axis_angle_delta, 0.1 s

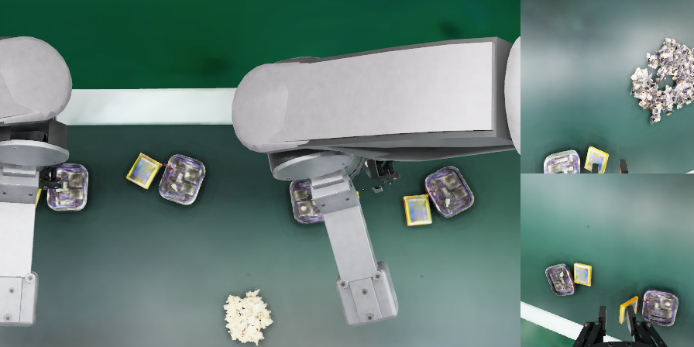R 331 -113 46, 5 -29 -96, -15 94 -29, 24. L 335 241 35, 0 29 -96, -1 96 29, 25. Camera 149 0 857, 23 -1 -97, 0 -100 1

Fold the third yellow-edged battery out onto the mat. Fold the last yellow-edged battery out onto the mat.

right position: 0.1 -0.8 -0.8; rotation: -0.65 0.67 -0.36 0.1; gripper: 2.4
left position: -0.1 0.1 -1.0; rotation: 0.09 0.15 0.98 0.2; gripper: 2.4
